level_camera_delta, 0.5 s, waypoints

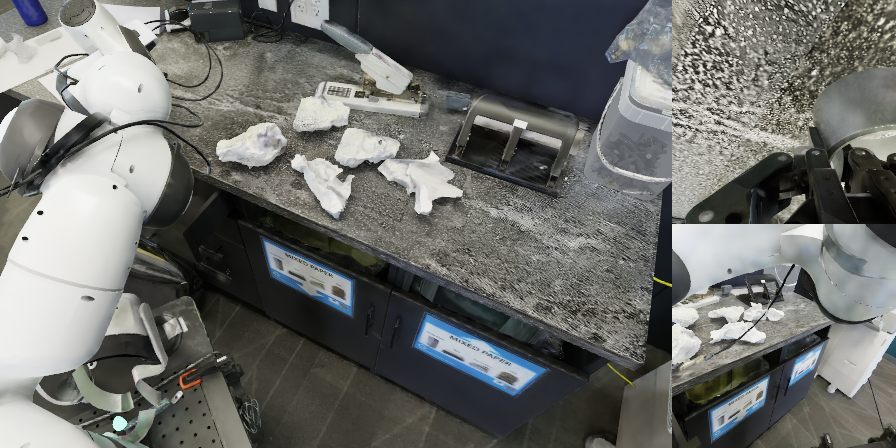R -475 688 928, -3 87 49, -100 -2 -3, 11. Camera 758, 0 81 59, 100 0 0

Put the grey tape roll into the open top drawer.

R507487478497501498489
